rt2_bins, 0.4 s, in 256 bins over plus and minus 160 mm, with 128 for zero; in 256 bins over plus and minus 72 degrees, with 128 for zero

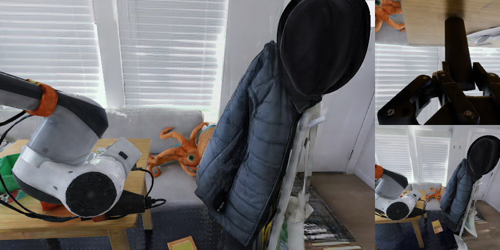R 570 -203 104, 86 27 -43, -29 96 2, 37. Camera 20 -445 482, 92 3 -40, 5 -100 2

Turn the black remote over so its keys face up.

0 104 121 88 125 139 128 255
